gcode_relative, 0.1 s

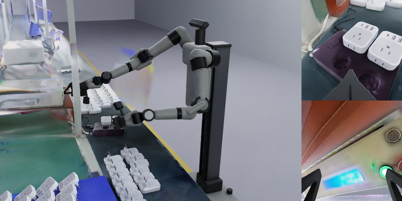R 744 -237 180, 82 -34 -45, 54 71 45, 89. L 544 76 84, 33 -85 -41, -93 -37 0, 0. Camera 921 1695 819, -32 -88 -34, -94 35 0

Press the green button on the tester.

T1 G91 G1 X-5.9 Y0.2 Z1.1 A-2.7 B0.2 C0.9 S89.6
